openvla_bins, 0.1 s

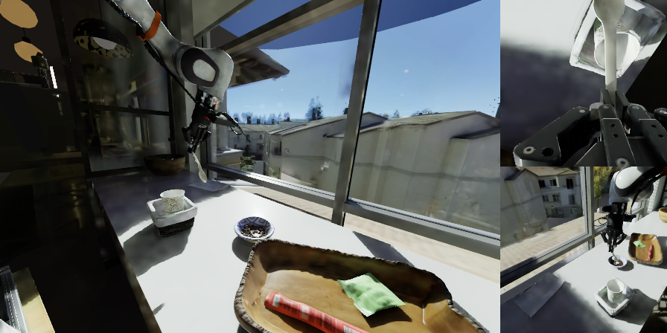R -227 -65 620, -42 85 32, -43 12 -89, 10. Camera 388, 2 -97 -22

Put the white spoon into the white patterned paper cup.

109 129 130 135 121 135 1
